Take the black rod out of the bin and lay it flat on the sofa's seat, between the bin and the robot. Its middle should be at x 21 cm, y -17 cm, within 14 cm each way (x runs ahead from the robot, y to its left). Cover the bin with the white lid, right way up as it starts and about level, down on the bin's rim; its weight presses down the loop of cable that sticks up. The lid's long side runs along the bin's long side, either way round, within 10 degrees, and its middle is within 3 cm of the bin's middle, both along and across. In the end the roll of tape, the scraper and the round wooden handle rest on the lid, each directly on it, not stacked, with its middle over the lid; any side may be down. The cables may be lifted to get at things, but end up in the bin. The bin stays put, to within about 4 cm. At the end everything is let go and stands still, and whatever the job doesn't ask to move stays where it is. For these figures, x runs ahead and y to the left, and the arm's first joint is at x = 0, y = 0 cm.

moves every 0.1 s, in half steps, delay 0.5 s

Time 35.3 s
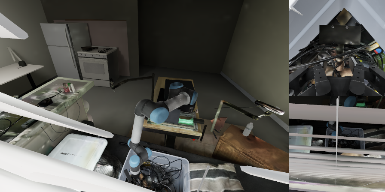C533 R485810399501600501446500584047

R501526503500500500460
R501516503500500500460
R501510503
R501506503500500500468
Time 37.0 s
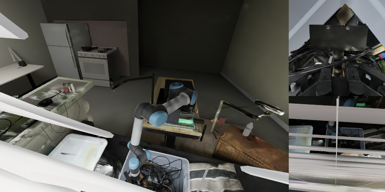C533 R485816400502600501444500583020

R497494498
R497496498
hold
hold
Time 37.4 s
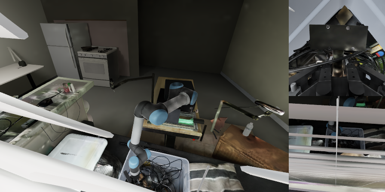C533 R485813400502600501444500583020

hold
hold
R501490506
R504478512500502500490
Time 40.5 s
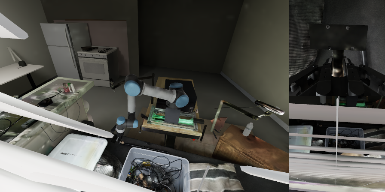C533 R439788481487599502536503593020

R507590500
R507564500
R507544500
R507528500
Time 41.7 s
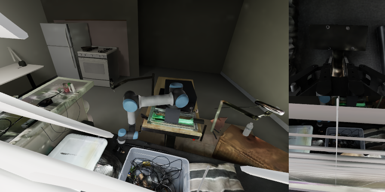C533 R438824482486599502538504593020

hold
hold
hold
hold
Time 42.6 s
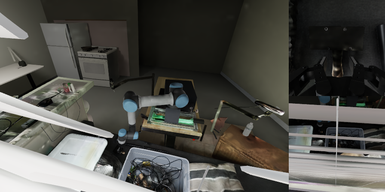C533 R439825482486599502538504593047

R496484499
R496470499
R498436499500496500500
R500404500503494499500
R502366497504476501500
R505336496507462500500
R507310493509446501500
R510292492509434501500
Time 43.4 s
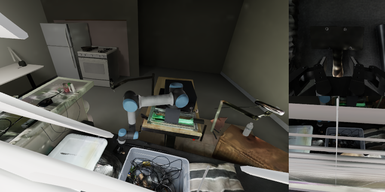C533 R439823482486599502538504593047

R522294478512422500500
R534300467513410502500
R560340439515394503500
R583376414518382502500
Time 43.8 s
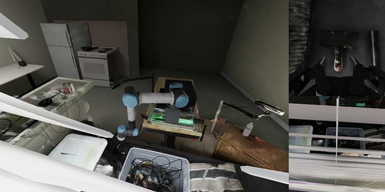C533 R439809482486599502530502595047

R609420385519368503500
R628454364521358504500
R639476350521350504500
R648490341522346503500
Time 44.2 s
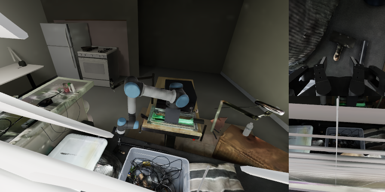C533 R440784479485599502500498600047

R650496338522344503505
R652498334524344504505
R652500334523344505506
R652500334523344505506
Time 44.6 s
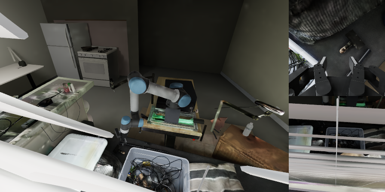C533 R452773467483599501449491586047

R643516345521356504500
R632534357519366503500
R612580380515392503500
R595620400513412502500
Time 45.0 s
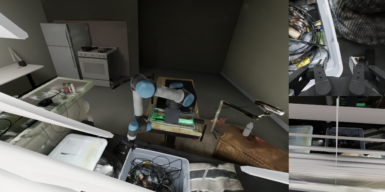C533 R470772447482598498408484537049

R572660427509440501500
R553686449506462502500
R539692466504478501500
R529690478503490499500
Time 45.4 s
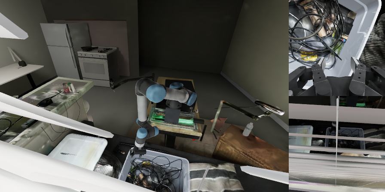C533 R486773428482598495405481476053

R520658487
R515626491
R511584498
R507554500
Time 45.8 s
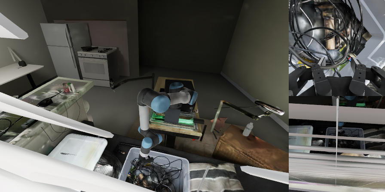C533 R496789417483598494416482449053

R505532503
R505518503
R502512504
R502508504
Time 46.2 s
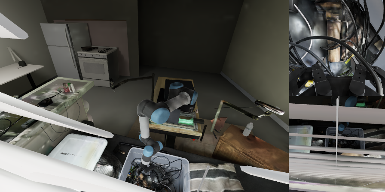C533 R498808414483598494417483446053

R502508504
R502506504
hold
hold
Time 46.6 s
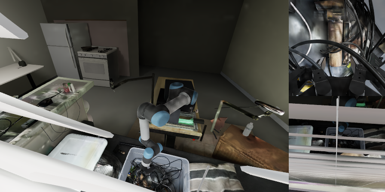C533 R499812414483598494417483446053

hold
hold
hold
hold
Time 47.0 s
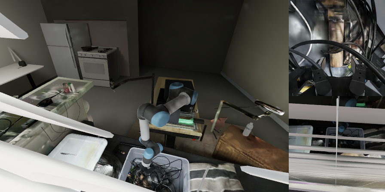C533 R499813415483598495417483446053

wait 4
R497512498
R494524498
R492548497
R491568499
R492574502500502500500
R492572502
R493560503
R496546502
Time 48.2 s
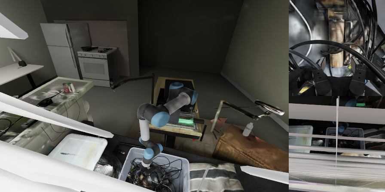C533 R499814414483598495417483446053

R496534502
R499524502
R499516502500502500460
R501510503500502500460
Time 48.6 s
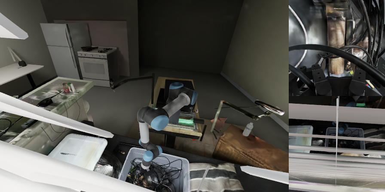C533 R498822414483598494417483447053

R501504503500502500460
R502502504
R501494503500500500463
R501488503501500498464
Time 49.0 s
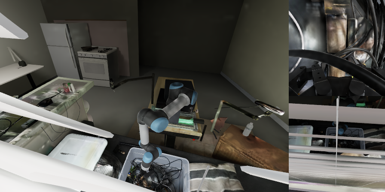C533 R497826414483598494417482447053

R501472503501500498464
R499456502500500500464
R497450501
R498446499
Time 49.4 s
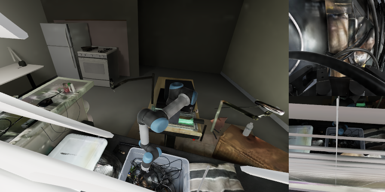C533 R497826414483598494417482447036

R498458499
R497470498
R497480498
R497488498
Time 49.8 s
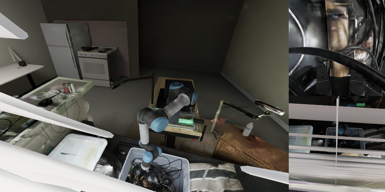C533 R497824414483598495417483447036

R497492498
R497494498
R497496498
hold
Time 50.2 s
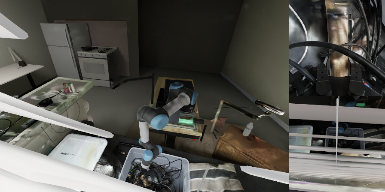C533 R498819415483598495417483447036

hold
hold
hold
hold
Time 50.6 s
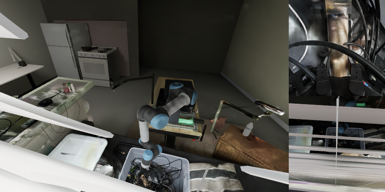C533 R497818414483598495417483447036

R501490503
R498476506500502500490
R497440512501506498490
R493406517501508498490
R491366525501512498490
R489336531501516498490
R484318539501520498490
R478310548501522498490
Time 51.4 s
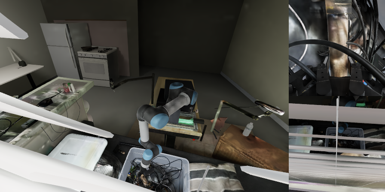C533 R497817414483598494417482448036

R459320573501528498490
R442332596501534498490
R417372630501542498490
R397408657501548498490
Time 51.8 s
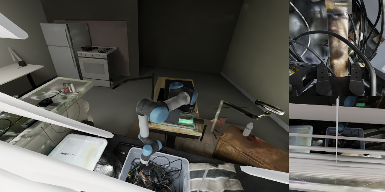C533 R496802417483598495414483451036

R378446678501552498490
R366472692501554498490
R358490698501556498490
R353498702501558498490
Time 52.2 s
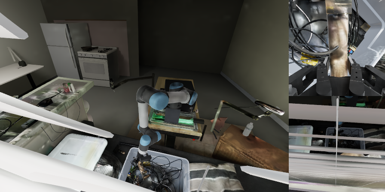C533 R491780424483599497409483461036

R351502704501558496490
R350506706501558496490
R349506704501558496490
R350506703501556498490
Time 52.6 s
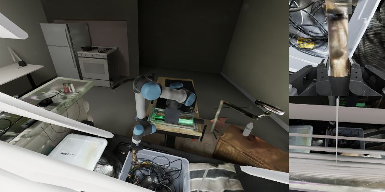C533 R477772444484599501403484480036

R353512695501554498490
R356518690501552498490
R361550679501548498490
R365578672501544496490
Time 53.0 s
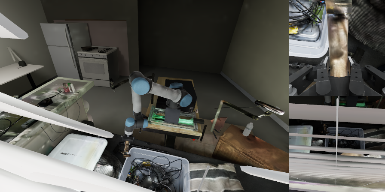C533 R459772468485599505401485504036

R382618647499534497490
R396650625499526497490
R415676600501516498490
R428694580501510498490
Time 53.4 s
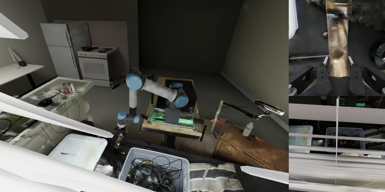C533 R440773491487599508405486526036

R442692562
R450686551
R466660537
R478638526
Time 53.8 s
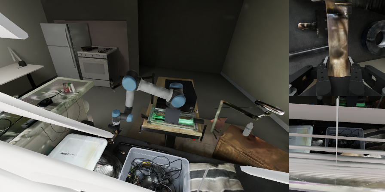C533 R425784510489599510410486541036

R490610515
R497588508
R502564504
R504544501
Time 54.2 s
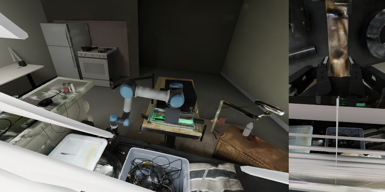C533 R416806518490599511411486543036

R507530500
R507520500
R507512500499500497518
R507508500499500497518
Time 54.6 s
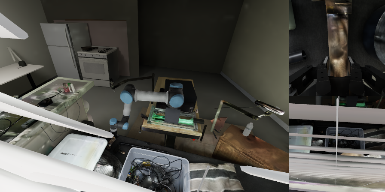C533 R413819521490599511411486544036

R508506498499500497518
R507506497499500497518
R506506499498500499512
R506506499
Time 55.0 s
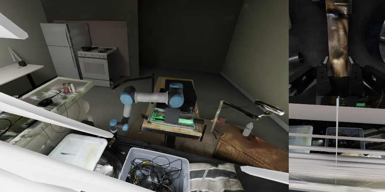C533 R413822521490599511411486544036

R504506498
R506504499
R506504499
R506504499
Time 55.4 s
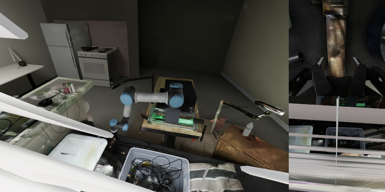C533 R414823521490599511411486544054

R506504499
R503504499
hold
hold
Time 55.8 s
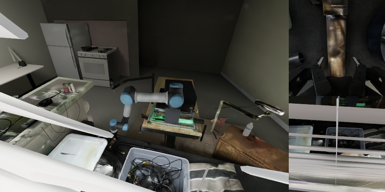C533 R414823521490599510411487544054

hold
hold
hold
R497484501
R497472501
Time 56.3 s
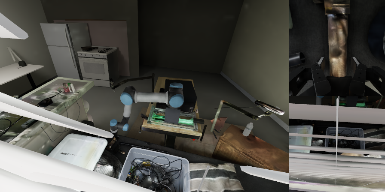C533 R414823521491599510411487544054

R503438495
R504406491
R529384464
R551370438
R577366409
R595366388
R605370373
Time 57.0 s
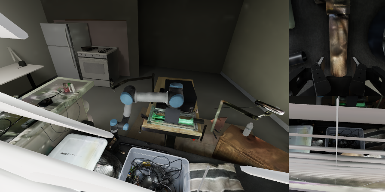C533 R415821521491599510411487544054

R613374364498498499500
R622386355491496492500
R629398351484496487500
R643416340470494476500
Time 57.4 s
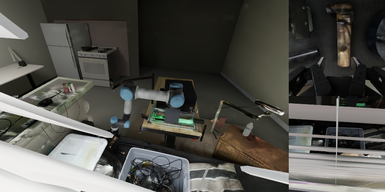C533 R421807515491599510411488544054

R655430334460492466500
R666440327441492454500
R674444320426494444500
R671430316415500439500
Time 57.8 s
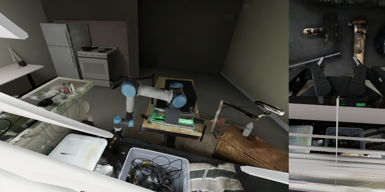C533 R434793499492599509411489543054

R668414314407506434500
R651384314403514433500
R636358319400522434500
R603328329397534435500
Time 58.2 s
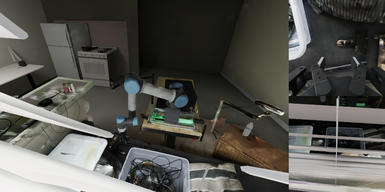C533 R452785479505600493409508541054

R576306337396544436500
R534288357398558437500
R500278373402568438500
R454282403410580441500
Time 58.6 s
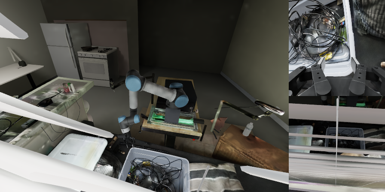C533 R473777457531585458417545532054

R419290427416588442500
R382316465426598444500
R356338494434606444500
R335376533447614446500
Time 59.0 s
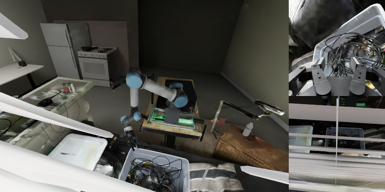C533 R484756437540549422438577517054

R322410563459620446500
R330452594472618448500
R342484616484616449500
R370508621494600455500
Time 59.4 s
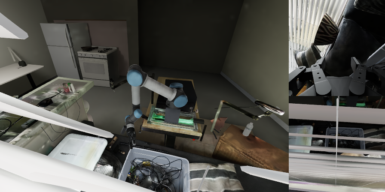C533 R477731426516509402463593502054

R398522619500586460500
R429524597504566469500
R452522576505548477500
R471514551504530486500
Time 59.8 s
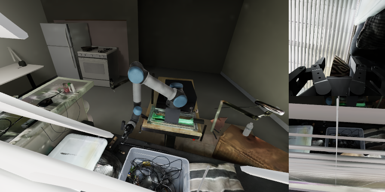C533 R457718431468491406485599495054

R485508531503518492500
R493502517501510496500
R496498509
R498496506
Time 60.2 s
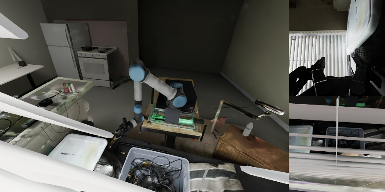C533 R444720445435498424501600496054

R498494503
R499494502
R500496500
hold
